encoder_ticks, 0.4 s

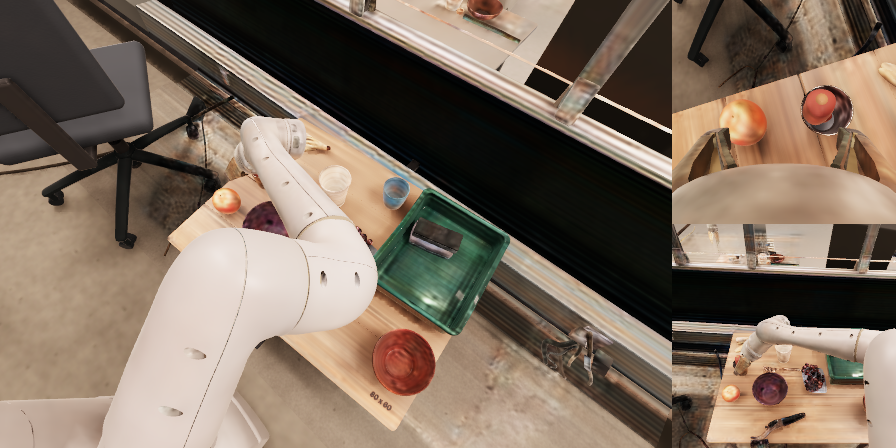R joints 8 48 55 75 -19 44 -21, 587 256 161, 2 57 -82, 96 -23 -14, 117. Camera 331 -265 876, 35 29 -89, 64 -77 0
2138,2598,2675,2904,1832,2554,1812,117

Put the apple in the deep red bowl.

2387,2503,2562,2919,1743,2805,1995,118
